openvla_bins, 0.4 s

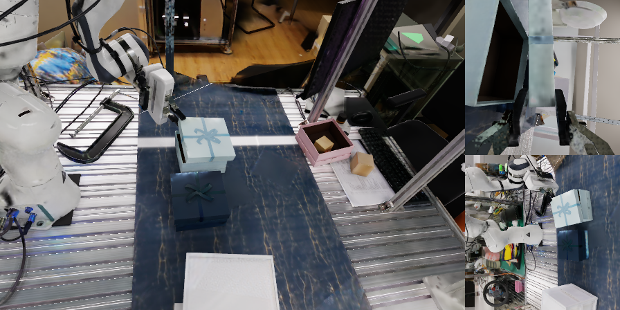R -163 -110 917, 65 72 -25, 31 -55 -77, 28. Camera 773, 15 -65 -74

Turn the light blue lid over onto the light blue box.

128 128 128 128 128 128 69
